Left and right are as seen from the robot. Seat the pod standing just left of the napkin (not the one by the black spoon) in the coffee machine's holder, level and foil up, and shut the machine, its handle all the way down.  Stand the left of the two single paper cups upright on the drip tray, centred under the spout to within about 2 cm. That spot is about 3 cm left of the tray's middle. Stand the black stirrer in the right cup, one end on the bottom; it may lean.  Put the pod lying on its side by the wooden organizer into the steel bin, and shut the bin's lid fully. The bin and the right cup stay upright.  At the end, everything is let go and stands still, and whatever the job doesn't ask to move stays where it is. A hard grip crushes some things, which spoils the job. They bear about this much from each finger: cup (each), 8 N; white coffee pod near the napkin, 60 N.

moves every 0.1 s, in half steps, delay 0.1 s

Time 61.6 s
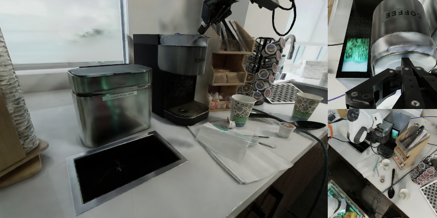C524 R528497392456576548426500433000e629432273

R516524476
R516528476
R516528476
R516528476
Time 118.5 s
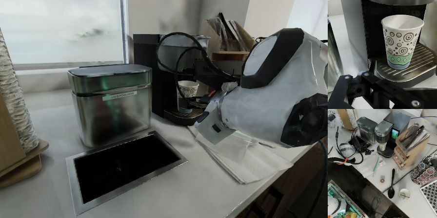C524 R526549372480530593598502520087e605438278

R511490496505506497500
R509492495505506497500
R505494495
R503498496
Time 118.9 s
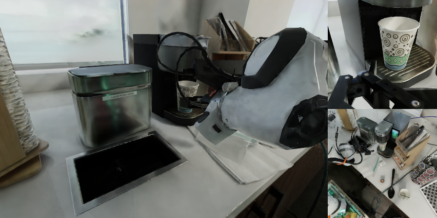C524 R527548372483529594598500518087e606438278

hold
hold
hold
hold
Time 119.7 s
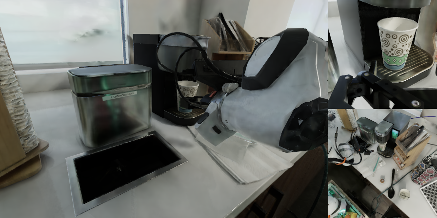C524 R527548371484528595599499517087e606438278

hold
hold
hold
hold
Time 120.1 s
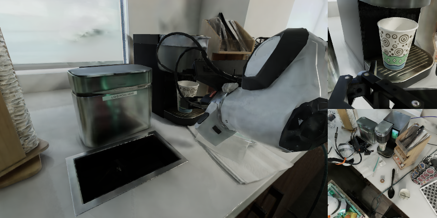C524 R527548371484528595599499517087e606438278

hold
hold
hold
hold
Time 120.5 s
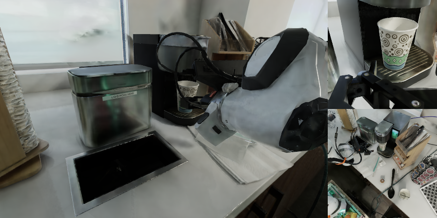C524 R527548371484528595599499517087e606438278

done
